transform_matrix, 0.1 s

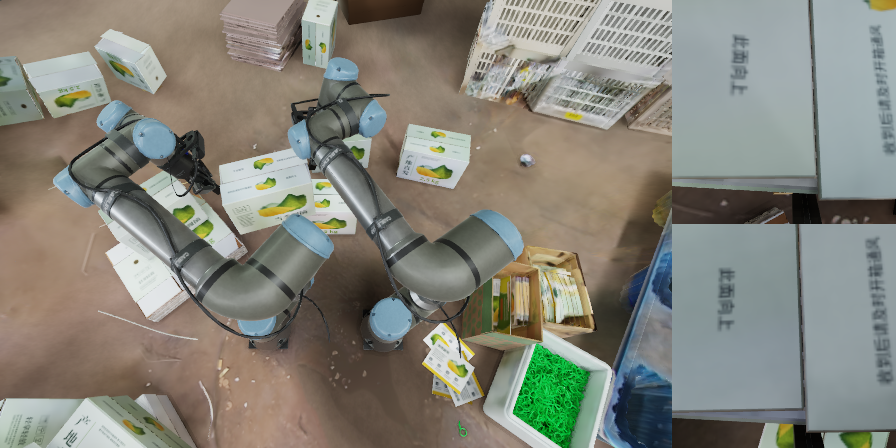R 421 39 393, -17 31 -94, 95 31 -7, 0. L 332 315 393, -2 -45 -89, -94 -30 17, 0. Camera -175 -43 1151, 46 1 -89, 1 -100 0
right matrix: -0.264 0.950 -0.168 0.421 0.900 0.306 0.310 0.039 0.346 -0.069 -0.936 0.393; gripper: 0.000
left matrix: 0.344 -0.939 -0.017 0.332 -0.843 -0.301 -0.446 0.315 0.414 0.167 -0.895 0.393; gripper: 0.000

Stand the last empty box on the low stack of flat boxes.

right matrix: -0.279 0.944 -0.175 0.421 0.886 0.323 0.332 0.054 0.370 -0.063 -0.927 0.392
left matrix: 0.359 -0.933 0.000 0.328 -0.830 -0.319 -0.457 0.326 0.426 0.164 -0.890 0.391
